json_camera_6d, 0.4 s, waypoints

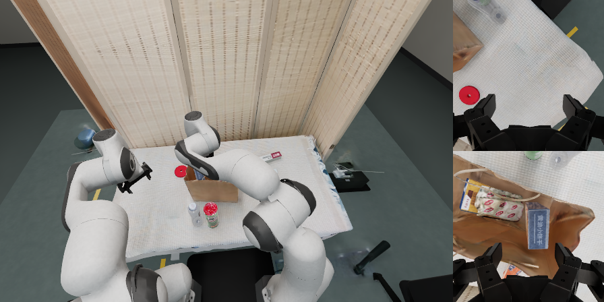R -132 59 1040, -1 60 80, -95 25 -20, 68. L -387 151 894, 1 62 78, -68 58 -45, 85. Camera 1165, -1 -62 -79
{"right": {"position": [-0.132, 0.059, 1.040], "rotation": [0.317, 0.759, -0.569, -0.948, 0.248, -0.198], "gripper": 0.068}, "left": {"position": [-0.387, 0.151, 0.894], "rotation": [0.732, 0.529, -0.430, -0.682, 0.577, -0.450], "gripper": 0.085}}

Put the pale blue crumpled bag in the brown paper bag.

{"right": {"position": [-0.096, 0.057, 1.037], "rotation": [0.190, 0.828, -0.527, -0.973, 0.089, -0.211], "gripper": 0.078}, "left": {"position": [-0.387, 0.151, 0.894], "rotation": [0.731, 0.529, -0.431, -0.682, 0.576, -0.450], "gripper": 0.085}}
